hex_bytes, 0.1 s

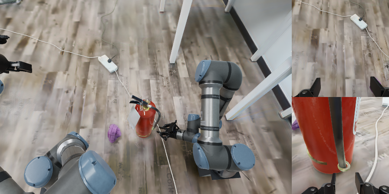R 158 1207 416, -74 56 37, 44 0 90, 37. L -503 551 438, -4 88 47, 100 2 6, 88. Camera 1279, 4 86 51, 100 -4 0

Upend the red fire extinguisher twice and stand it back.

7FD7FE82580582D7FF93F800800800800800800000
